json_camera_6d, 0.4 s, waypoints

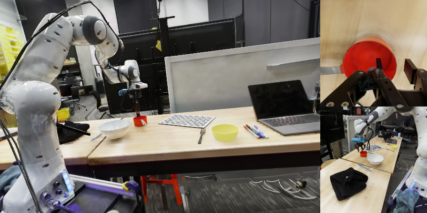R -143 55 1213, 11 98 16, -16 -14 98, 40. Camera 367, -12 -97 -23
{"arm": {"position": [-0.143, 0.055, 1.213], "rotation": [-0.981, 0.136, -0.137, -0.156, -0.142, 0.977], "gripper": 0.040}}

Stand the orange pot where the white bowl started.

{"arm": {"position": [-0.136, 0.072, 1.224], "rotation": [-0.979, 0.154, -0.136, -0.160, -0.158, 0.974], "gripper": 0.040}}
